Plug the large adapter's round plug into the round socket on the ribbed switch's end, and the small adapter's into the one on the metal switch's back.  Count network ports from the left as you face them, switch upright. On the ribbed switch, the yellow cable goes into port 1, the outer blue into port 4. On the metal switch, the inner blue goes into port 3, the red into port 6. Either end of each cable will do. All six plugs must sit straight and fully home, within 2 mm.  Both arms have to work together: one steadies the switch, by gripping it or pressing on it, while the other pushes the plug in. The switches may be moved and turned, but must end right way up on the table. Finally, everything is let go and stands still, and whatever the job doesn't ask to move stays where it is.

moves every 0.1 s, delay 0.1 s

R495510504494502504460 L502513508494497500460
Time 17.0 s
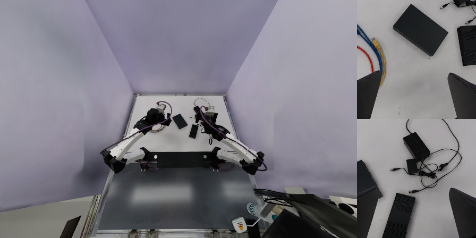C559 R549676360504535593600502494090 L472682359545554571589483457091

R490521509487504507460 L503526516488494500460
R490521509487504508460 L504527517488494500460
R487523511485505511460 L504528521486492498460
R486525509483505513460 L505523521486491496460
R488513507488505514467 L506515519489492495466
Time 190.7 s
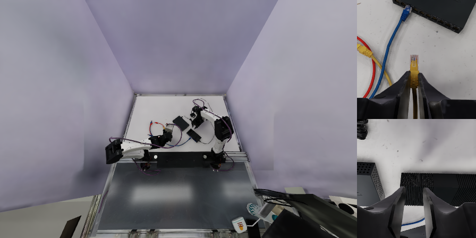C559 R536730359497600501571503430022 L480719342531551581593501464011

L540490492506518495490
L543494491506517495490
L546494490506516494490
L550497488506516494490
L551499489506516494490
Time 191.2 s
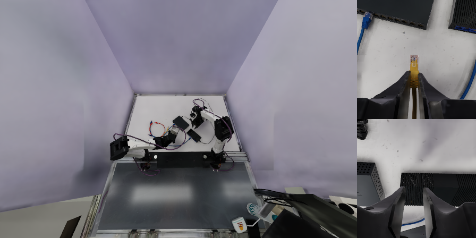C559 R536730359497600501571503430022 L493723338547551572583503444011

L550494493506513491490
L548489496506511489490
L545484497506509488490
L541477499506507487490
L536477502506504487490
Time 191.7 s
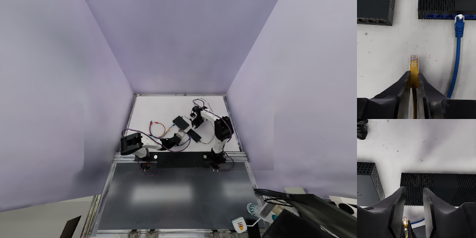C559 R536730359497600501571503430022 L503732334556554563573505432011

L530479505506502488490
L526482506506501489490
L524482506506500490490
L523482506506500490490
L522482507505499490490
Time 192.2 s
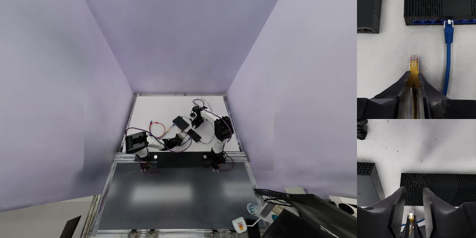C559 R536730359497600501571503430022 L507735334559552562571504429011

L521483507505499490490
L520481507505499490490
L520478506505499490490
L519476505505499490490
L518475505505499491490
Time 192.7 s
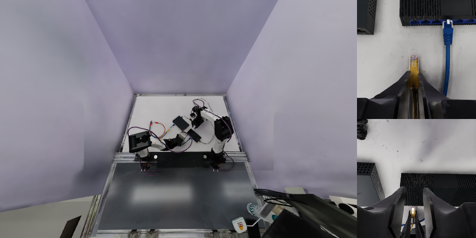C559 R536730359497600501571503430022 L509737334560552561570503429011

L517476505505499491490
L517477505505499491490
L515478505505499492490
L509484504504498494490
L504490503503498497490
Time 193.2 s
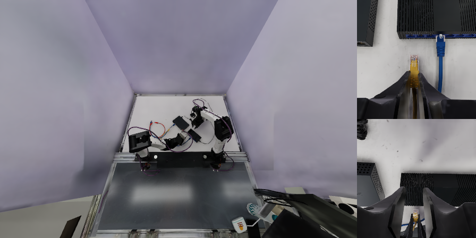C559 R536730359497600501571503430022 L512733335563546563570501429011

L500496502
L499498501
hold
hold
hold
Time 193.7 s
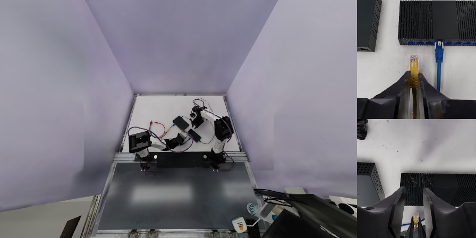C559 R536730359497600501571503430022 L513731336563544565572501430011

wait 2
R500508500 L500502501
R499516500 L500505501
R499523500 L500507503
R499527498 L501509503
R500522497 L500511503
R498516496 L501513503
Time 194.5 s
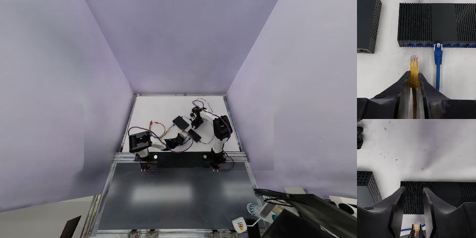C559 R535735359497600500571502430022 L513731336563543565572501430011

R495511495 L501514505
R496509494 L502514507
R497507494 L502514508
R500506495 L503510507
R501505495 L504508506
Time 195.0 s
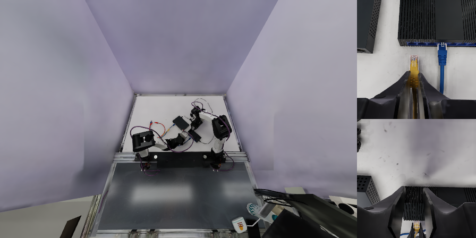C559 R534737359496600501571503430022 L514734337562543566572502431011

R501505495 L504508506
R501505494 L504509506
R501505495 L504509506
R501503497 L503508505498502500490
L503507505
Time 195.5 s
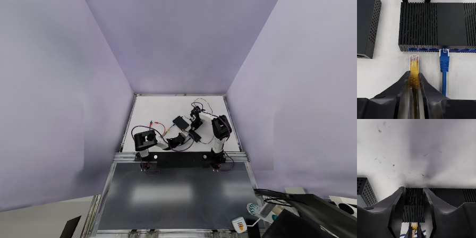C559 R534738358497600500571502430022 L515735339562543566572501431011

L501507504
L501508502
L500508501
L500508501
L500508501
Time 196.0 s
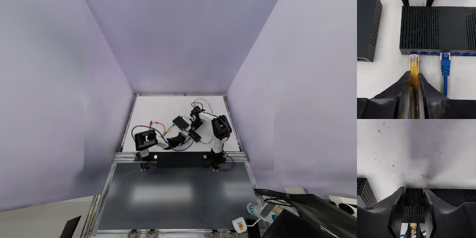C559 R534738358497600500571502430022 L516735340562542566572501431011

L500507501
L500504500
hold
hold
hold
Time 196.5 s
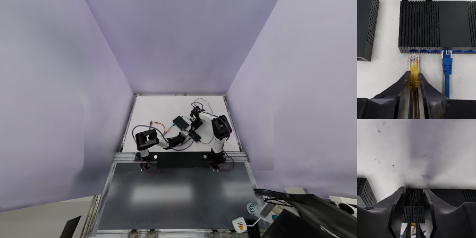C559 R534738358497600500571502430022 L516737340563544564571500430011

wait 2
L499500501501500500490
hold
L499500501501501499490
hold
L498502500501501500490
L497504499501501500490
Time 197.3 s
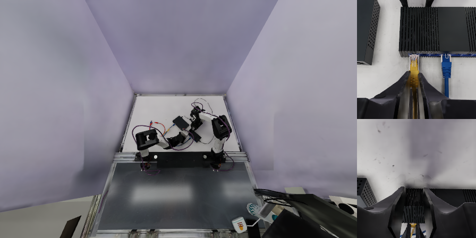C559 R534738358497600500571502430022 L516736341564542565571500430011

L497504498
L496505498
L497503499
L498502499
hold
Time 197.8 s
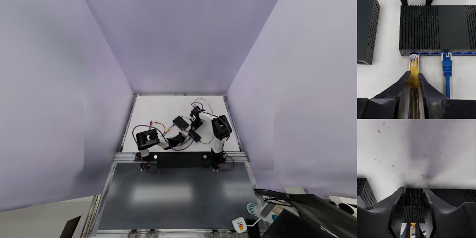C559 R534738358497600500571502430022 L516736341565541564570501429011

hold
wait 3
L501501501
L501501502
L502501502
L502499503
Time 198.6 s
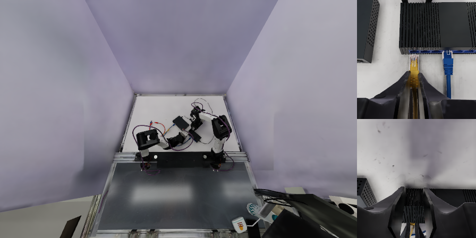C559 R534738358497600500571502430022 L515737341564542564570501429011

L504498503
L504497503
L505497503
L506496504
L506496504
L506495505
L507495505501500498490
L507495505
L508495505
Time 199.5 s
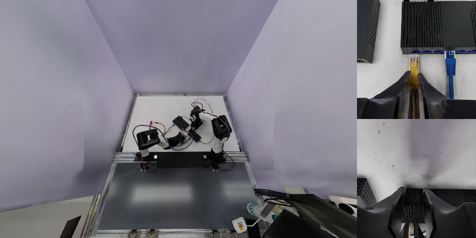C559 R534738358497600500571502430022 L515738341564542564570501429011

L508494504
L507494504
L507494504
L507494504
L507494504
L506495503
